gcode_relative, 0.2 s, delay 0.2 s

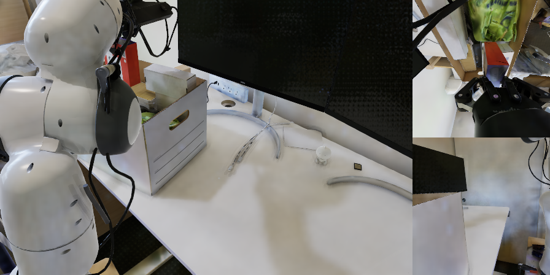R 359 526 387, -11 37 -92, -97 -25 2, 34. Camera 18 -353 734, 48 64 -59, 80 -60 0

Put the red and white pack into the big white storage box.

G91 G1 X-0.3 Y3.3 Z-0.5 A0.0 B0.0 C0.3 S0.3
